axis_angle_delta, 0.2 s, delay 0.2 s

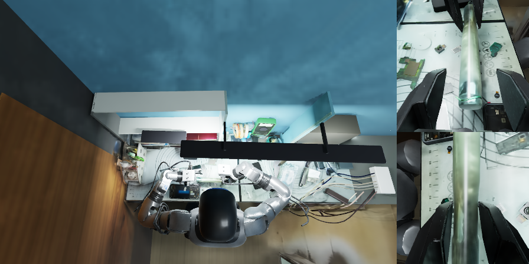R 176 -46 66, -24 58 -78, 95 -3 -32, 23. L 179 64 91, -2 -89 -46, -100 3 0, 48. Camera 54 54 1105, 35 2 -94, 2 -100 -2

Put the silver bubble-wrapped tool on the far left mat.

right position: 0.0 0.0 0.0; gripper: 0.6
left position: -0.1 -1.1 -2.4; rotation: 0.68 0.13 -0.72 0.9; gripper: 4.6
